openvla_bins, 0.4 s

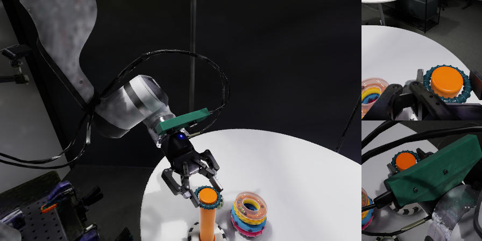R 63 171 407, 52 72 -46, -82 28 -50, 64. Camera 533, -1 -88 -47

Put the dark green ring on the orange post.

130 180 156 128 128 128 133
